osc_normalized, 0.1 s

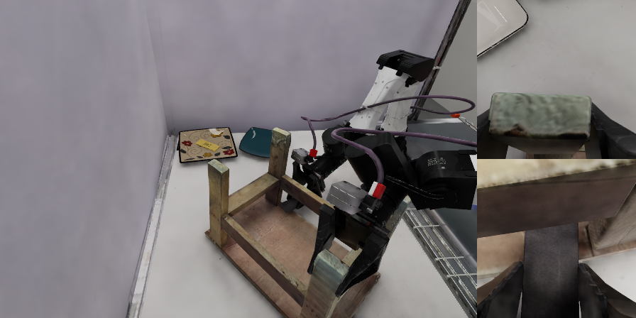R 388 -90 46, 80 43 -41, 46 -89 -1, 37. L 432 247 229, 73 61 -32, 63 -77 -2, 48. Camera 583 472 644, -5 -79 -61, -100 6 0

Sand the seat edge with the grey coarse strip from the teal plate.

[-0.017, -0.014, -0.035, 0.005, 0.049, -0.016, 1.00, 0.000, 0.000, 0.000, 0.000, 0.000, 0.000, 0.88]
